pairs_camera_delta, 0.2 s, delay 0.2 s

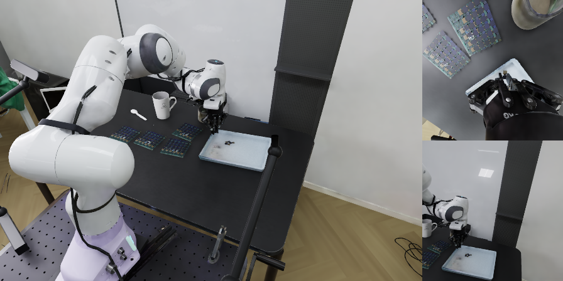R 16 -46 1338, -1 78 62, 85 -32 42, 17. Camera 862, -1 -78 -63

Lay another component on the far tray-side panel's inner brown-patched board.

position x=-75 y=-17 z=+17 rotation rx=+0.2 ry=-38.7 rz=-32.4 grip=-17
